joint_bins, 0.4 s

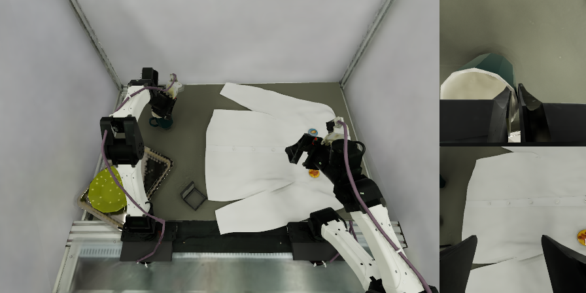R joints 17 31 43 -38 1 26, 216 -228 245, 86 25 -44, 7 -92 -39, 87. L joints -1 123 105 -52 18 35, 475 271 100, 33 -31 -89, -64 -77 3, 7. Camera -176 13 949, 50 3 -86, 1 -100 -3

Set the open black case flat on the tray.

128 128 128 128 128 128 255 128 127 126 130 128 128 105
